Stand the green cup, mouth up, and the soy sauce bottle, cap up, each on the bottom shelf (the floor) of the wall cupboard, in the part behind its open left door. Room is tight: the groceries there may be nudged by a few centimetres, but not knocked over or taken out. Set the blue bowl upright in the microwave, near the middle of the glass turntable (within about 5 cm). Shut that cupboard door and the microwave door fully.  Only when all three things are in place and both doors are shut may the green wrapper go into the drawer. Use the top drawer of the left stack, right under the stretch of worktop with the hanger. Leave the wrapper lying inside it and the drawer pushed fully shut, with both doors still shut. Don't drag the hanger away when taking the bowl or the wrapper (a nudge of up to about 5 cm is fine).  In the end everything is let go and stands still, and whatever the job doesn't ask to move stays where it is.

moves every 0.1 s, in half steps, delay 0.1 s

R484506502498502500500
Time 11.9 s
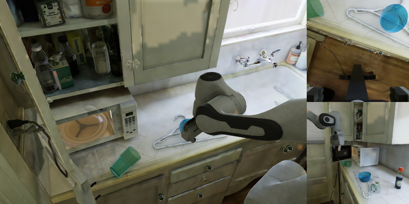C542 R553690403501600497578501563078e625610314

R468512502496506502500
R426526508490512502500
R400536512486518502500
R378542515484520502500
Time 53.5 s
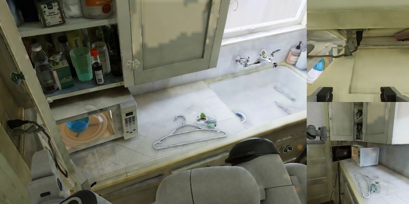C542 R429651349467505594499400505056e562621308

R490502508
hold
hold
hold
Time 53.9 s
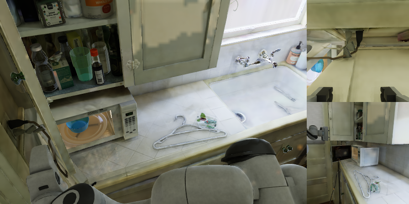C542 R426651353466505594499400505056e560622309

R504502502
R510500506
R524500518500502500500
R536500526
R560500546498504504500
R576502560494506506500
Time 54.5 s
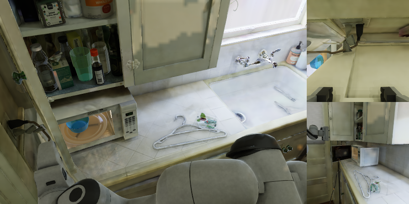C542 R432651357468505595499400505056e564618312

R586502574494506506500
R582502578494506506500
R578502584494506508500
R572500588494506508500
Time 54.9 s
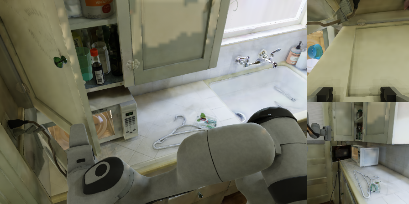C542 R448651373473508596504401510056e575609325

R564500592494506508500
R558502596494508508500
R548502598496506506500
R542502602496506506500
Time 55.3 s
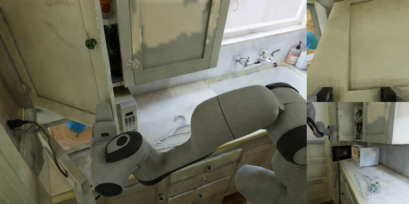C542 R462651394479512597510402514056e584604344

R534502606494506508500e522500532
R528502608494506508500e512500510
R516502596496504506500
R508500582496506504500
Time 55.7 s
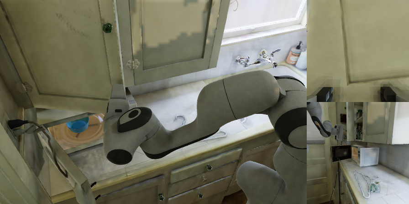C542 R469651417483515597516403518056e589604352

R500500574496504504500
R498500574496504506500
R496502574496504506500
R494502576496506504500
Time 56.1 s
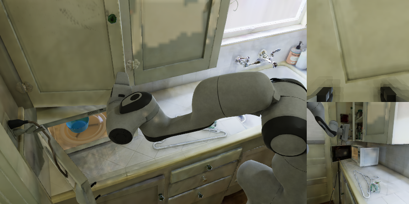C542 R470651431485517597520404520056e584605348

R488502574498504504500
R486502572498502504500
R488502564
R488500556
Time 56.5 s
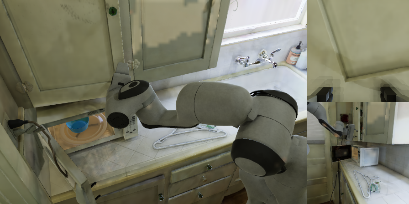C542 R469651449488518598523405521056e569610339

R488502536
R490502522
R492502512
R494500512
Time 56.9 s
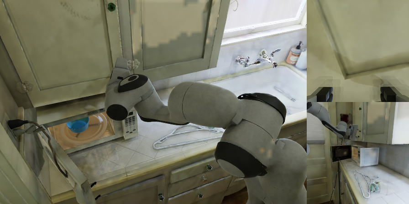C542 R467652456488519598523405521056e562613340

R494500510
R496502508
R496502506
R496502508
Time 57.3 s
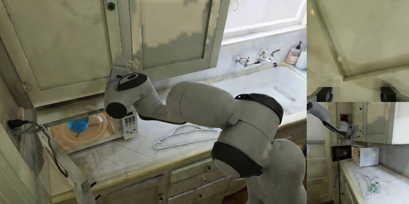C542 R466651457488519598523405521056e561614341

R498502500
R502502494
R502502494
R504500496
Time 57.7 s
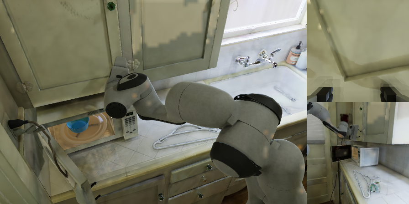C542 R466652458488519597523405521056e560614341

hold
hold
R506502486
R510502474
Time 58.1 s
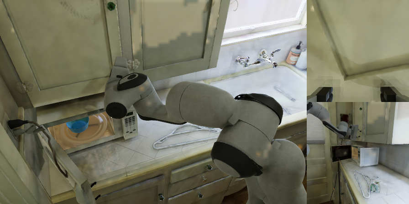C542 R466652457488519597523405521056e562613341

R510506440496502504500
R506510416492502506500
R474524398482500514500
R446534398476500522500
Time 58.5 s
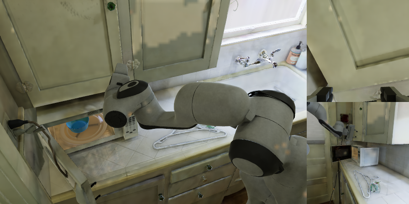C542 R467653446488522597526406524056e568610339

R428540404474500524500
R424542404474500524500
R428540404472498522500
R432536404472498520500
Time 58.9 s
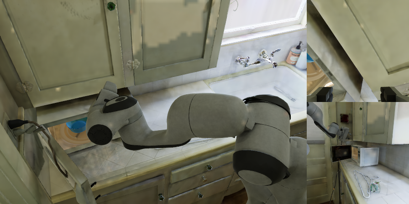C542 R453661424482537591541419541056e567611335

R436536398476498518500
R438536394478498516500
R442538392478498514500
R446534392478498514500
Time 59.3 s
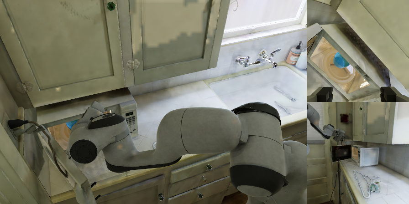C542 R438669398473552581551436558056e562614330

R449532390480498512500e482514488
R451532386480496510500e482514486
R453530388480498510500
R451530388480498508500
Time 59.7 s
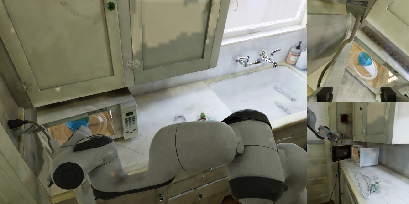C542 R429676377466560573554449567056e559616327

R458550400484496508500
R464564416486498506500
R480578458492500504500
R488578484
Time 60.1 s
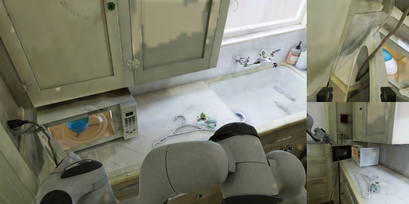C542 R420688354461567564555462574056e554622321

R496556500
R498534500
R498510500
R498504500
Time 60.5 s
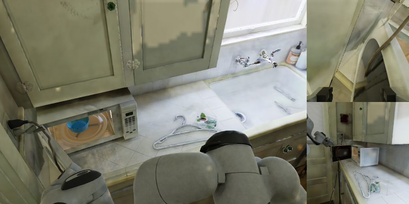C542 R419698353461567563555462574056e550626319

hold
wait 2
R504502506
R510502510
R526502520496504502500
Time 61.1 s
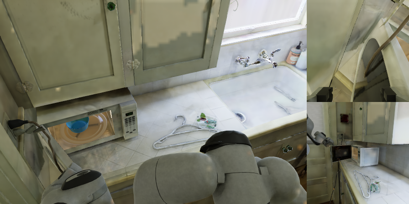C542 R420698353461567563556462574056e550625319

R538498528496506504500
R562498546492514504500
R582500560488522506500
R590500572484526506500
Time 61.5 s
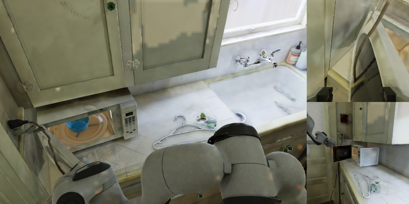C542 R429698361465569563563468571056e555621322

R588498576484528508500
R580502584484528508500
R574502590484528508500
R562502596484528508500
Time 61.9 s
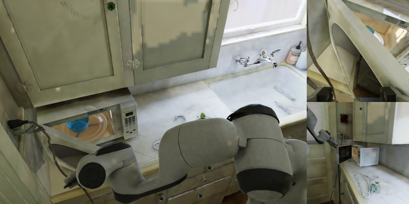C542 R446698379474574562579480558056e564613330

R554502600484528508500
R542502602484526506500
R536502602484526506500
R522502592488522506500
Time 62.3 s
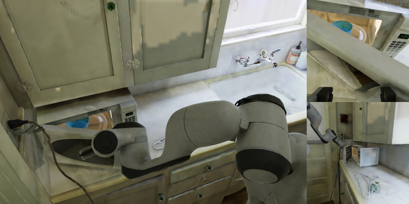C542 R457698401482580558591490541056e567611337

R510502578490516504500
R502504570490516504500e474514522
R500502574488518504500
R500500580490516504500
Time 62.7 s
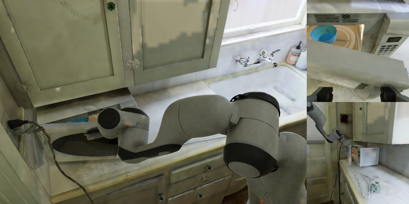C542 R460698418487584553596497528056e563613342

R494502576492514504500
R488504562494508502500
R490502556
R492500538
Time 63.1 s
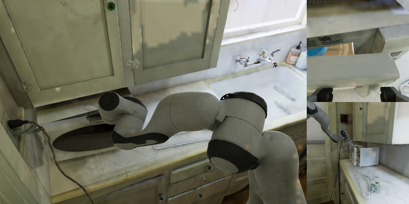C542 R460698432489585551598500520056e557617346

R494500524
R494502510
R496502510
R496500508
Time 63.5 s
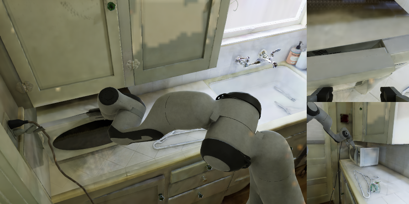C542 R459698439489586550598500520056e554619349

R496500508
R496500508
R496500508
R498500502
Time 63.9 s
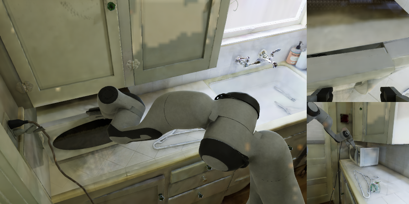C542 R458698440490586550598500520056e554619349

R500502498
R500502498
hold
hold
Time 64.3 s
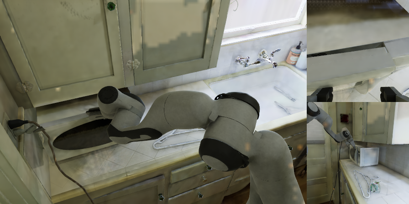C542 R458699440489586550598500520056e554619349

hold
R506500486
R510500474
R540502450498500502500
R566504440496498504500
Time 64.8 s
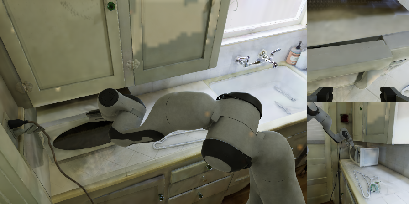C542 R459699437490586550598500520056e555618348

R606514460490494508500
R626518489486492510500
R638522509484490512500
R630520503484488512500
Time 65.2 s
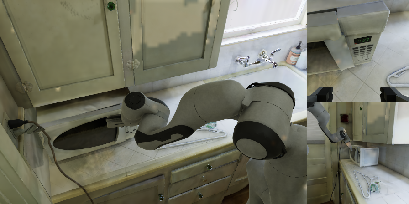C542 R478702430485588544597506522056e573609349

R626522497484488512500
R628520503486490512500
R630524501484490514500
R628526501484490514500
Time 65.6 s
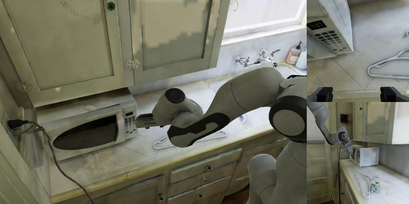C542 R509707431473591531594519529056e601604356

R626532499486490514500e612514507
R624536499488492514500e608520502
R620544497486494516500
R616550497486494516500
